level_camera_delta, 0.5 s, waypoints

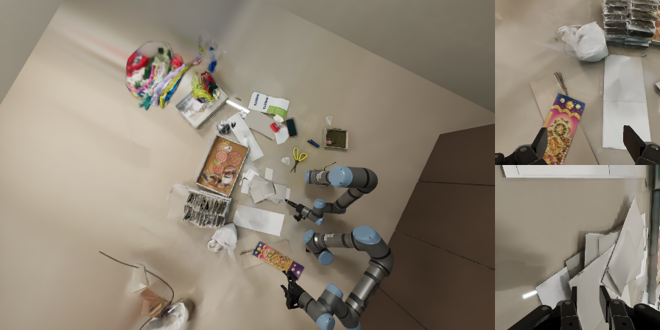R 347 1379 -257, -65 67 36, -59 -74 31, 29. L 221 1011 -676, -48 88 7, 13 -1 99, 88. Camera 1434, 0 100 4, 100 0 0

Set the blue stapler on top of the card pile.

R463412580506467480501
